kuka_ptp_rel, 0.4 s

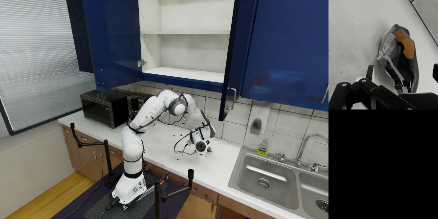R joints -40 35 11 -119 114 145 -24, 605 -238 255, 80 20 -57, 57 -54 61, 87. Camera -631 -622 1138, 78 49 -39, 53 -85 0

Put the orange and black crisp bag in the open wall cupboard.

PTP_REL {A1 0.28, A2 0.95, A3 0.13, A4 1.10, A5 0.16, A6 0.35, A7 -0.02}
GRIP(87.0)
